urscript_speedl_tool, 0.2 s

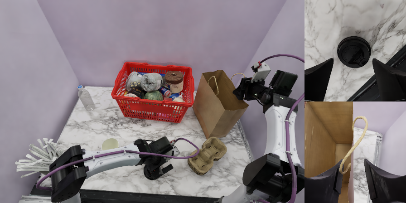R 427 514 507, -14 41 90, 98 -4 18, 45. L 14 777 235, 31 94 15, 46 0 -89, 86. Camera 833, 0 76 65, 100 -1 0

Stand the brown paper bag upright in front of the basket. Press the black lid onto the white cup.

speedl(in_tool([-0.055, -0.011, 0.017, 0.03, -0.04, 0.00]), a=5) # right
rq_move(123) # right
speedl(in_tool([-0.019, -0.001, 0.031, 0.00, 0.00, 0.00]), a=5) # left
rq_move(0) # left
